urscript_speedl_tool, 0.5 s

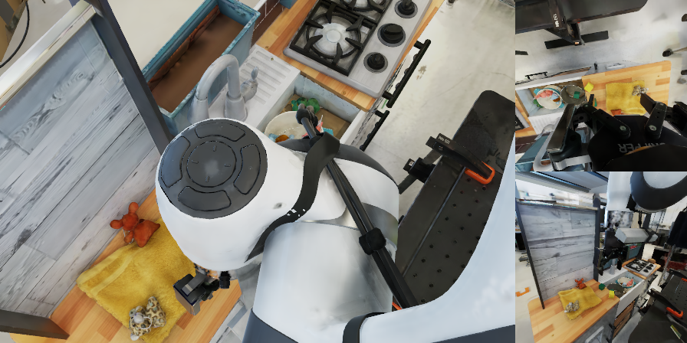R -33 613 102, -1 100 -2, -69 -2 -72, 90. Camera 948, 0 93 36, 100 0 0

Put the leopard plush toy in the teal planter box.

speedl(in_tool([-0.034, 0.093, 0.066, 0.00, -0.05, 0.07]), a=5)
rq_move(1)
